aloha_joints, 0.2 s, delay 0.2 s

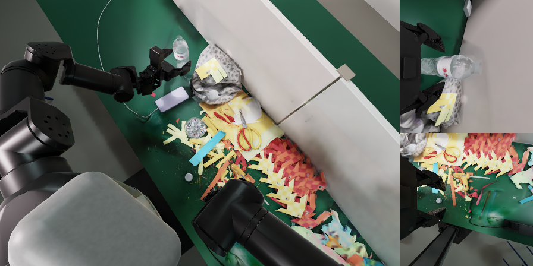R joints -113 -25 112 -134 81 -69 8, 246 -88 194, 0 0 -100, -97 -22 0, 56. L joints -15 70 -61 -91 77 -31 36, 503 497 106, 89 31 -35, 33 -94 0, 92. Camera 233 -11 940, 14 19 -97, 81 -58 0
[-0.253, 1.215, -1.071, -1.592, 1.345, -0.547, 0.635, 1.00, -1.968, -0.438, 1.961, -2.344, 1.411, -1.200, 0.148, 0.60]

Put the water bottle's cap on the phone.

[-0.178, 1.345, -1.096, -1.783, 1.313, -0.632, 0.748, 1.00, -1.968, -0.438, 1.962, -2.345, 1.411, -1.200, 0.148, 0.61]
